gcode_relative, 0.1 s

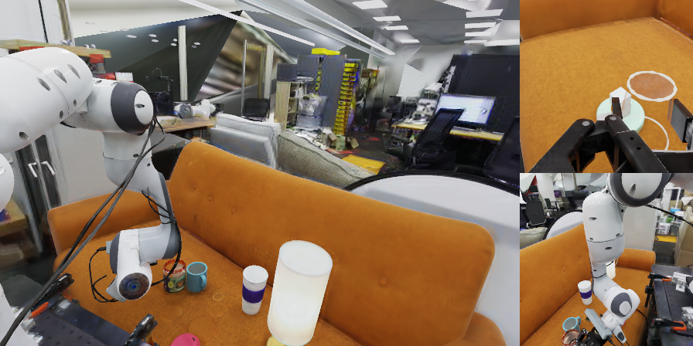R 484 239 159, 59 69 -42, 75 -66 -3, 48. Camera -75 -454 820, 87 34 -34, 39 -92 7

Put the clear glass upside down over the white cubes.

G91 G1 X1.4 Y1.5 Z-2.2 A0.1 B-0.2 C-0.1 S48.3
